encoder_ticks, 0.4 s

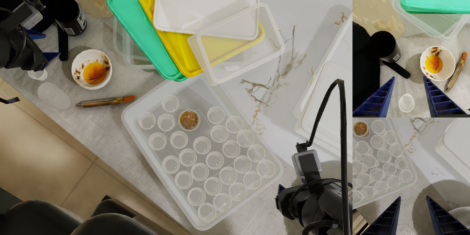R joints -51 -91 51 -134 -78 59 -73, 321 -225 151, 27 26 -93, 71 -71 1, 50. L joints -18 119 -60 -121 74 0 71, 322 413 127, 55 -18 -81, -33 -94 -1, 56. Camera 200 -5 965, 14 8 -99, 51 -86 0
1469,1016,2631,528,1163,2715,1212,50,1843,3400,1370,668,2893,2048,2858,56

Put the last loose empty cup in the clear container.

1469,1016,2631,528,1163,2715,1212,49,1931,3360,1237,708,3067,1834,3110,55
